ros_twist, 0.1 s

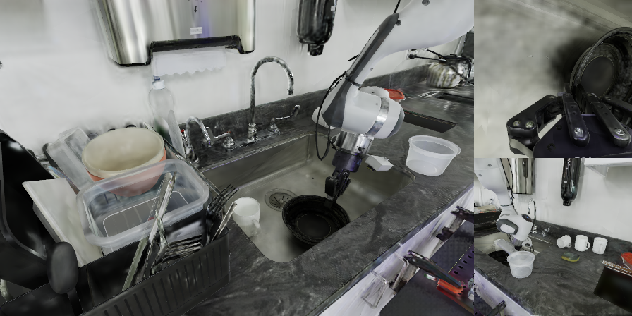R 434 137 49, -10 41 -91, -14 90 42, 12. Camera 114 668 550, 73 -46 -51, -55 -84 -3

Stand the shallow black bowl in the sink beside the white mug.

twist: {linear: {x: 0.000, y: 0.000, z: 0.000}, angular: {x: 0.03, y: 0.01, z: -0.04}}
gripper: {position: 0.000}
